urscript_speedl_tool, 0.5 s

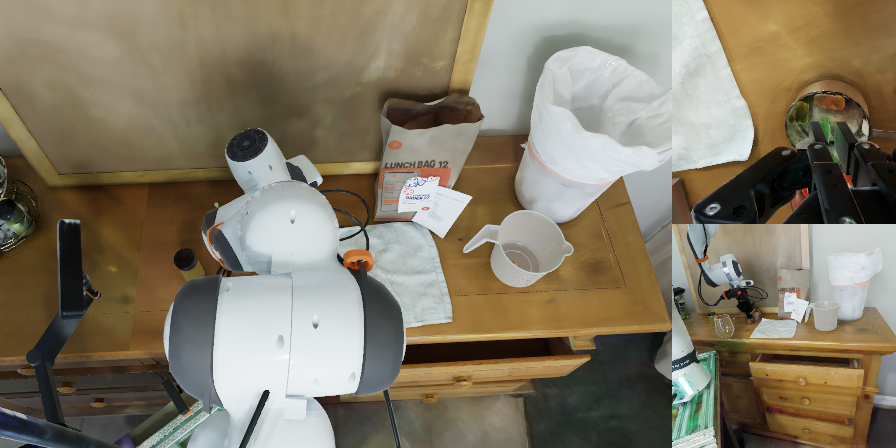R -79 1055 514, 15 99 5, -97 14 19, 14. Camera 1871, 0 89 45, 100 0 0

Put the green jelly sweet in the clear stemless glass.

speedl(in_tool([0.002, 0.000, 0.025, -0.07, -0.01, 0.00]), a=5)
rq_move(213)
